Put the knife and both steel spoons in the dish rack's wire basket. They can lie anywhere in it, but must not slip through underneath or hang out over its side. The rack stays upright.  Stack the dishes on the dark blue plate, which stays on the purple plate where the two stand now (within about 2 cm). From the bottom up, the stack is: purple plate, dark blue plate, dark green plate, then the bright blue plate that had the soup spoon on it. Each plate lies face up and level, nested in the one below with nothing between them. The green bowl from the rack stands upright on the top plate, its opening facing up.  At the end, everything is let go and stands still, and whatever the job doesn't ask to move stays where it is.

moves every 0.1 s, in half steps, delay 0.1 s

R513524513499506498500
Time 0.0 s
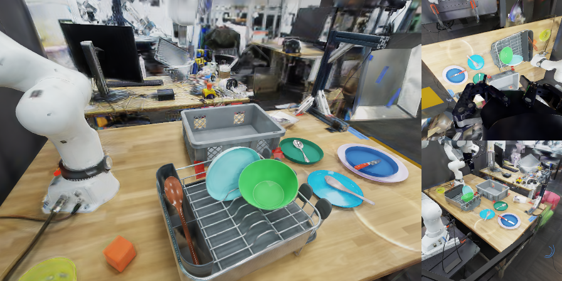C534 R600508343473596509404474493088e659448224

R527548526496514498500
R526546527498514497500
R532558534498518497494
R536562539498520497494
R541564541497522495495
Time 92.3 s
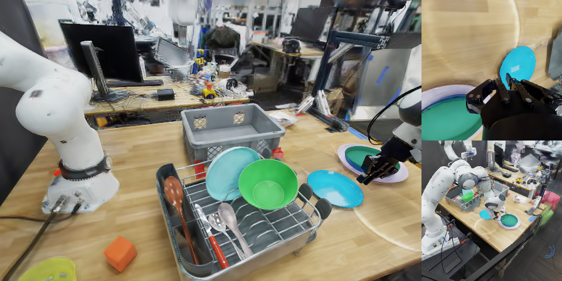C534 R638630376460591495409459491020e676480306

R491522505
R493520504
R492520502
R492520502
R495516503
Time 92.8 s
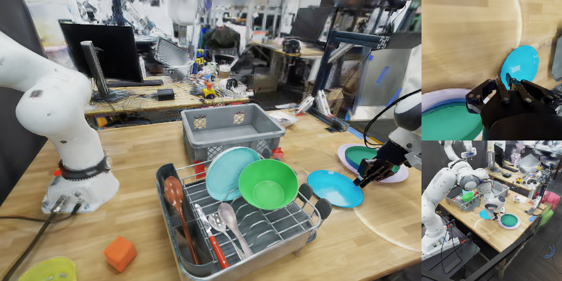C534 R637633376460591495409459491020e676483308

R495512503
R498506504
R499504503
hold
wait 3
R501502502500500500480
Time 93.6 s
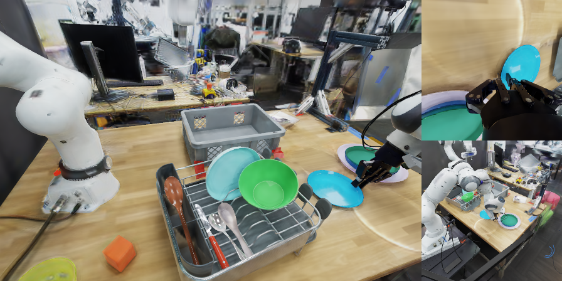C534 R636634377460591496409459491019e676484308

R501500502500500500480
R500500500500500500483
R500500500500500500493
hold
hold
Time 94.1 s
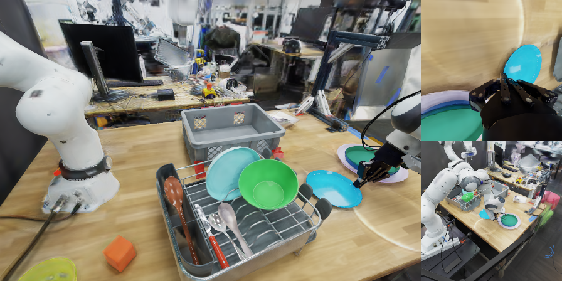C534 R636634377460591496409459491003e676483308

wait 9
R499468498499500503498
R499438498499500505498
R508400502499500510498
R518366503498500515498
R544374511497504514498
R564396517496508509498
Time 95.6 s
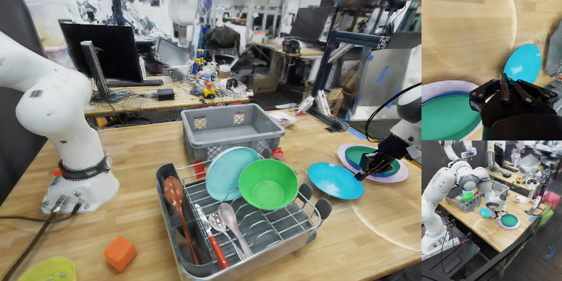C534 R640621381456590497411456492003e678479304

R565428519497510507498
R566456523497510507498
R567474529496510505498
R566484532494510506498
R571488539495510508498
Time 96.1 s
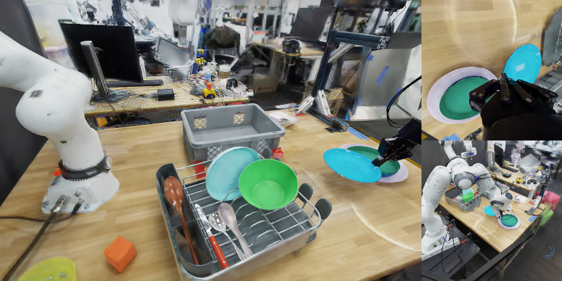C534 R653615386456590500410456497003e682476300

R571492543495510508498
R569494544497510507498
R572496545497510507498
R573496547497510507498
R569494544495510508498
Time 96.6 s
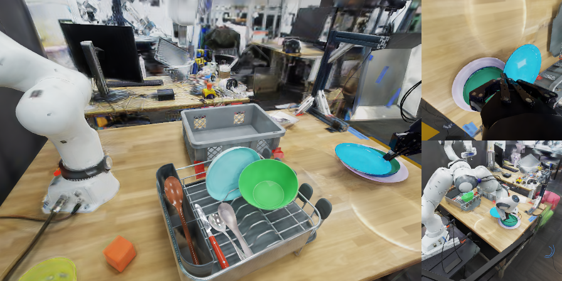C534 R669615395456590504411455504003e686481302

R573494547495510508498
R573496547497510507498
R569496544496510505498
R549496534496508505498
R541494529494506506498
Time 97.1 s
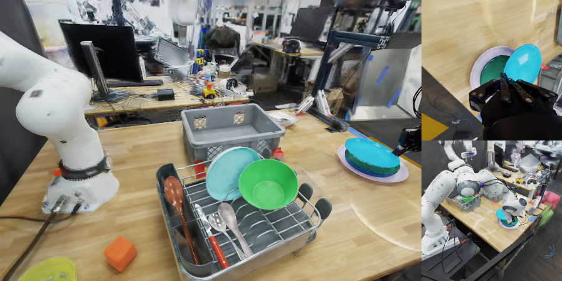C534 R681616402455589507411455509003e689485304

R533494524494506506498
R532492522493506504498
R530492519493506504498
R527492517493506504498
R522492513493504504498
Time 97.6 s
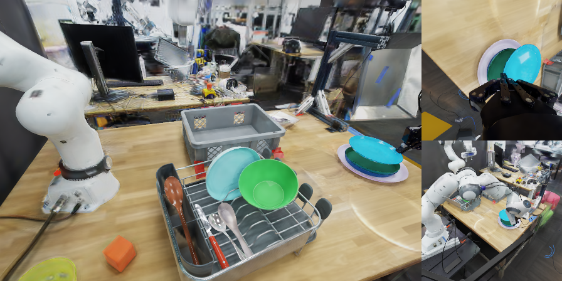C534 R688616406455589508412454511003e691490306

R521492511493504504498
R520492509495504503498
R520490509495506503498
R516490507493504504498
R511490503493504504498
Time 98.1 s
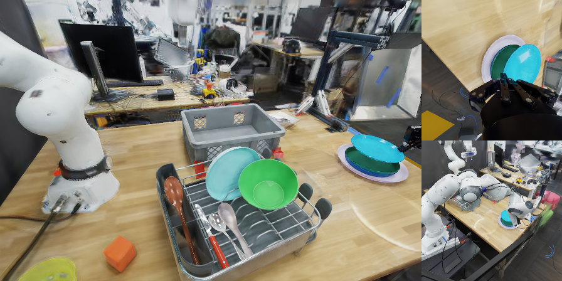C534 R691616408455589509412454512003e692492306

R505490501493504504498
R503490498493504504498
R502490496493502504498
R502488496493502504498
R503490498
